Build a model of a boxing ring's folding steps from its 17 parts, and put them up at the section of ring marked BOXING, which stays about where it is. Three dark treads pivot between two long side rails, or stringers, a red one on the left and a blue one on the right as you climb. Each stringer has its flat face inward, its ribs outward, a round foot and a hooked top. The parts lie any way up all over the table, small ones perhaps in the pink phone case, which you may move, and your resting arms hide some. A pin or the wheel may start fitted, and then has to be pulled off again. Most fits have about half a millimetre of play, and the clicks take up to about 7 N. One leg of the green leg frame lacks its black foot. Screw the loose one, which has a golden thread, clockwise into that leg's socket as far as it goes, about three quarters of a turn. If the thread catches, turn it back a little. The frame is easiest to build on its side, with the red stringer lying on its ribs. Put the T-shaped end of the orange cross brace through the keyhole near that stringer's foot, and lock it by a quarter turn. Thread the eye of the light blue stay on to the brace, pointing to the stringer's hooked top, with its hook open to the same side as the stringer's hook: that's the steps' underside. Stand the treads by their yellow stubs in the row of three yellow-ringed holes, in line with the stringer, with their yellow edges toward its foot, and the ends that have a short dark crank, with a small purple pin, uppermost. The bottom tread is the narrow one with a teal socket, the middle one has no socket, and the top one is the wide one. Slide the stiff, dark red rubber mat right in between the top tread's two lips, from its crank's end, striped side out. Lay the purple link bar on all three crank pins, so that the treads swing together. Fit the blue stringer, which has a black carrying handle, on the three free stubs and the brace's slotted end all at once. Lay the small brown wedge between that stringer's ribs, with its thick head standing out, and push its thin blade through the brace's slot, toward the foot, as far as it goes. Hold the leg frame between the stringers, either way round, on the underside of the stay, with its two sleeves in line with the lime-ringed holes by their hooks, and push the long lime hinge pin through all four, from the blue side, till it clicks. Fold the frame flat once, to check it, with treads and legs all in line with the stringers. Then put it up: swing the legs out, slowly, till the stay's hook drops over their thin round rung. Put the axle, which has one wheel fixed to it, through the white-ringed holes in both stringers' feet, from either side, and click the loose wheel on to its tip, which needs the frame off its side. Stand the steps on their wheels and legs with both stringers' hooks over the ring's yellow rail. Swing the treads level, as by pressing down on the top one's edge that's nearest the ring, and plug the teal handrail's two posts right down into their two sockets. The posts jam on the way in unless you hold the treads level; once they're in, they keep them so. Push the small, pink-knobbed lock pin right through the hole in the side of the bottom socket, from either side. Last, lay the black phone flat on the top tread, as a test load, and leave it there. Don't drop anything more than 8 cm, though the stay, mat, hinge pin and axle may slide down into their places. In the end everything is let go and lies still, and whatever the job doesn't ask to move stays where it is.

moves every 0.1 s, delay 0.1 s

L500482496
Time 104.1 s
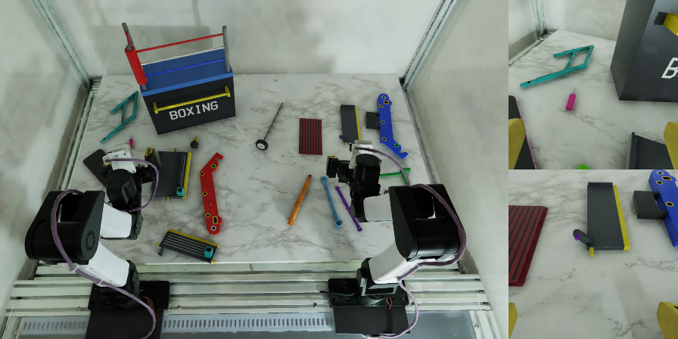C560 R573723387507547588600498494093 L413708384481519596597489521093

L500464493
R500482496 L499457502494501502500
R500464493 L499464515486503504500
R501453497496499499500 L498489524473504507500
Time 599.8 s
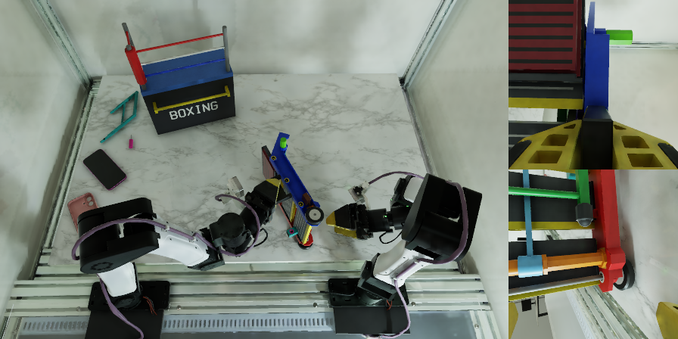C560 R550716330409542505542590512092 L514687349556496583497400497014

hold
R499485502499499499460
R498471504499498499460 L500500500
R498466505498499499460 L500501500
R497460510498499497460
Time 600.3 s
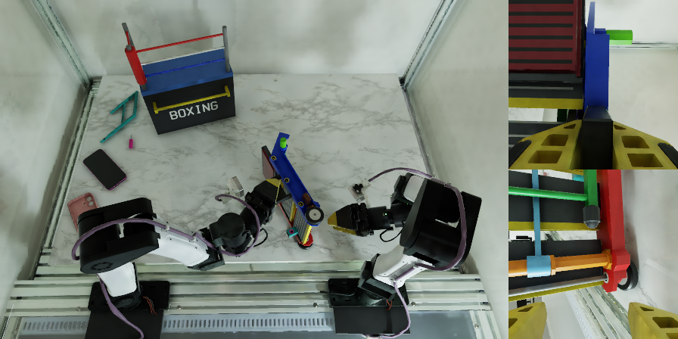C560 R550714330410543504543589515053 L514687349556496583497400497014

R494458512497499495460 L500502500
R494458514498499494475 L500502500
R491456511499500493494 L500502500
R488457507498500492500 L500502500
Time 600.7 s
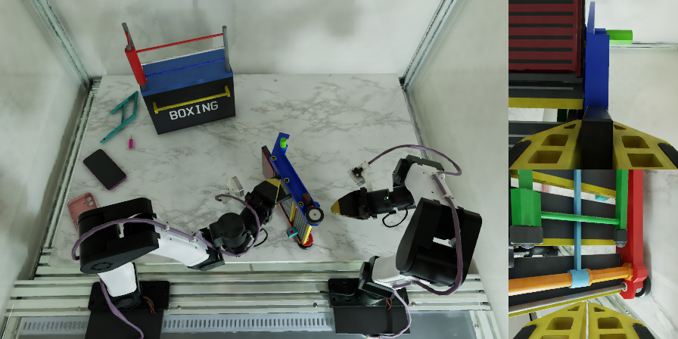C560 R549701336414550504550584523000 L514687349556496583497400497014

R486459505498500492500 L500502500
R484459500500500490500
R483461495500501489500
R483464493501501489500
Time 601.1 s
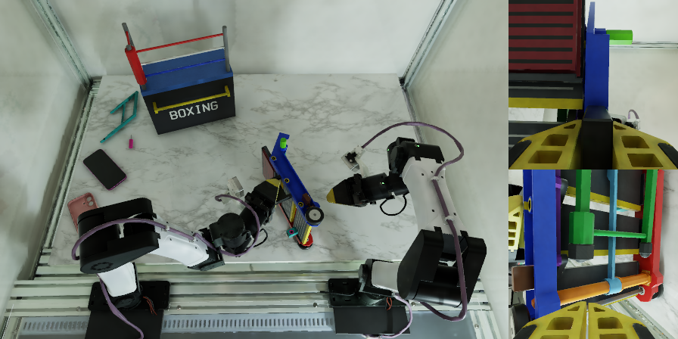C560 R544690337418557503555578529000 L514687349556496583497400497014

R485468490501502489500
R487475489501503489500
R489480489501503490500
R491482493502504491500
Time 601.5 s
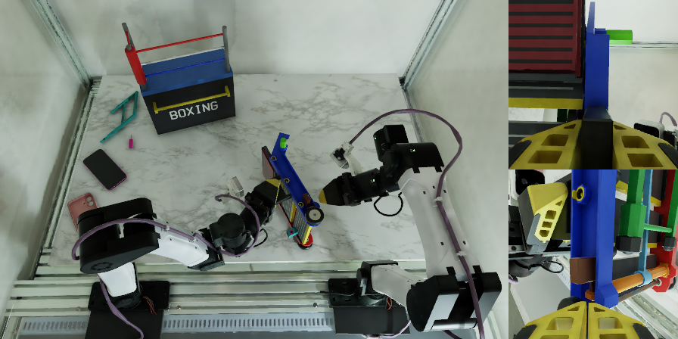C560 R537680331426567502563569535000 L514687349556496583497400497014

R495486500503505493500
R497489502504505494500
R498491503505504494500
R497490503507503495500
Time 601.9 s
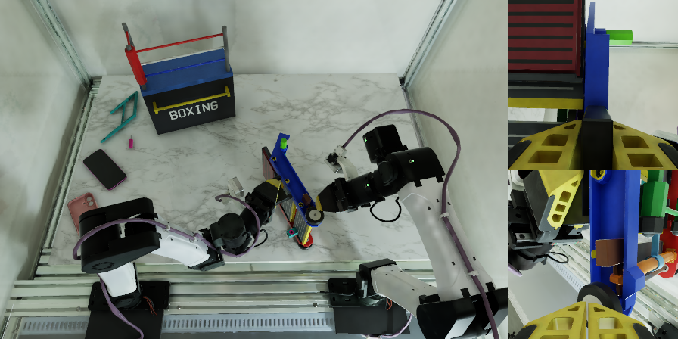C560 R535678326431573501569565533000 L515687349556496583497400497014

R497489504508503496500
R496489505508503497500
R496488507509503497500
R495488509509503497500
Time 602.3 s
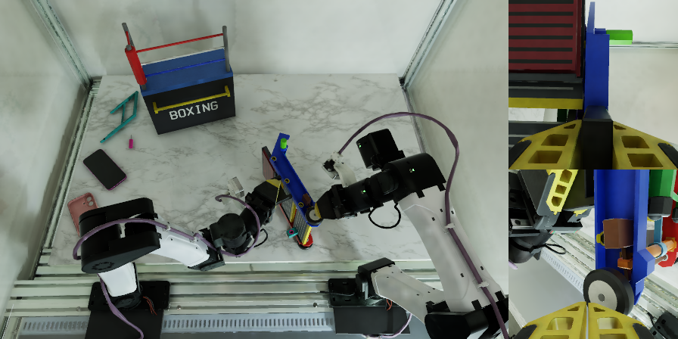C560 R534678322436577500572560534000 L515687349556496583497400497014

R496487512509503499500
R496487515509504501500
R497487517509504502500
R496487517509502502500
